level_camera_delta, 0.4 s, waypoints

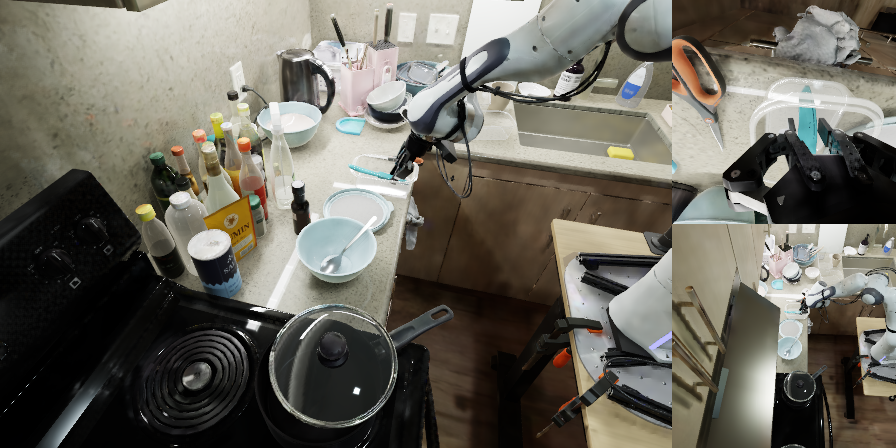R 172 654 893, -38 92 7, -12 3 -99, 36. Camera 686, 0 69 72, 100 0 0

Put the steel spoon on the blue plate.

R510444492501498498499
